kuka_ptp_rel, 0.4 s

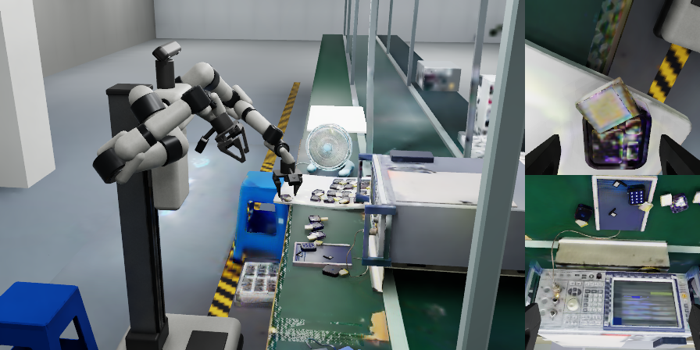R joints 51 82 115 -139 23 -67 -91, 274 -244 338, 56 0 -83, -2 100 -1, 89. L joints -35 58 -57 -119 -8 63 -54, 381 213 33, 0 0 -100, -95 -31 0, 59. Camera 480 -1756 828, -9 93 -34, 100 10 0

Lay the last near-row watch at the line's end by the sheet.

L: PTP_REL {A1 0.72, A2 -0.50, A3 0.02, A4 0.78, A5 -0.31, A6 -0.38, A7 0.50}
L: GRIP(60.3)
